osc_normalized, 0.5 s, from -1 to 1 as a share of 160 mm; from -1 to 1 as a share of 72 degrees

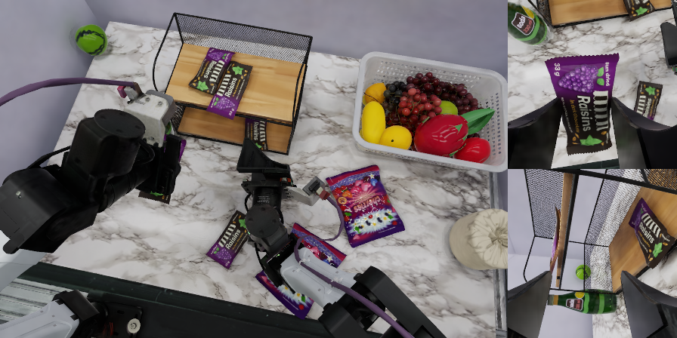R 392 21 139, 100 6 -6, -4 -25 -97, 75. L 308 175 232, 69 -12 -71, -17 -99 0, 52. Camera 134 -29 779, 32 7 -94, 18 -98 -1

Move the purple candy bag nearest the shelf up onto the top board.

[-0.013, -0.015, -0.178, -0.406, 0.003, 0.081, -0.76, 0.000, 0.000, 0.000, 0.000, 0.000, 0.000, 0.54]
